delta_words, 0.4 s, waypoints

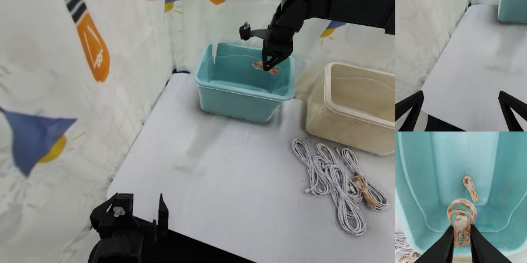R 212 361 444, -2 100 3, 24 -2 97, 19. L -139 437 71, -7 53 85, 99 12 1, 99. Base. Camera 557, 0 86 50, 100 0 0

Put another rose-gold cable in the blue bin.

R right 4 down 77 away 4 cw 1 close 19 L tipaway 0 B500500501
